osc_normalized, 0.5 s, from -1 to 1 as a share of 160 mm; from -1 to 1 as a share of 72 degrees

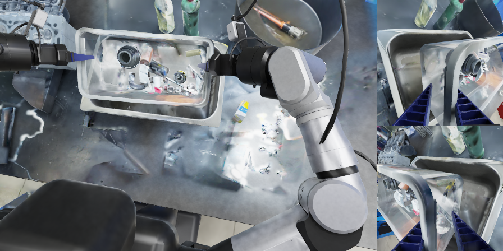R 521 -150 269, 35 68 -64, 42 -72 -54, 40. L 490 204 273, 50 -59 -64, -26 -80 53, 35. Camera 182 -169 874, 24 6 -97, 17 -98 -2

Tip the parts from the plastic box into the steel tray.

[0.155, 0.010, 0.000, 0.018, -0.128, 0.014, 1.00, 0.124, 0.007, -0.005, 0.013, -0.129, 0.005, 1.00]
